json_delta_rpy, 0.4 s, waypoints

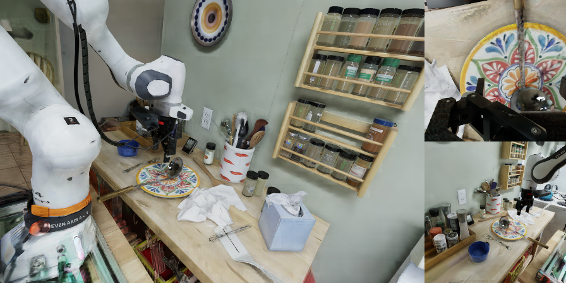R 309 73 152, 0 6 -100, 9 99 6, 88. Camera -77 -514 521, 69 62 -37, 71 -68 18

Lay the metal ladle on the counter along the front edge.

{"arm": {"position": {"x": -19.2, "y": 11.4, "z": -51.8}, "rotation": {"roll": -3.5, "pitch": 2.8, "yaw": 4.3}}}
